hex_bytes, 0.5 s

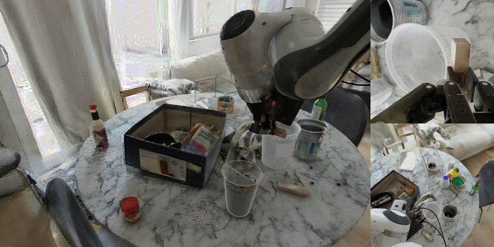R 230 322 573, 42 83 36, -58 56 -59, 14. Camera 491, -2 46 89, 100 3 0

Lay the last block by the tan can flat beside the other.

A7CA808DC8D66D167AFFF
